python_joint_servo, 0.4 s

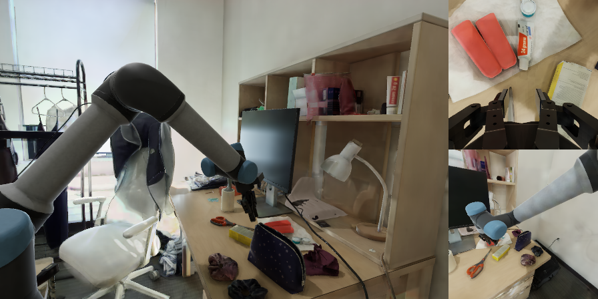R joints -172 -49 87 -138 -107 59, 712 161 76, 21 -26 -94, -79 -61 -1, 36. Camera 155 -498 451, 52 84 -13, 85 -52 2
arm.servo_j([-3.006, -0.861, 1.523, -2.411, -1.862, 1.025])
arm.gripper.move(0.036)

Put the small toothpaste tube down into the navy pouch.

arm.servo_j([-3.010, -0.856, 1.535, -2.447, -1.890, 1.014])
arm.gripper.move(0.031)
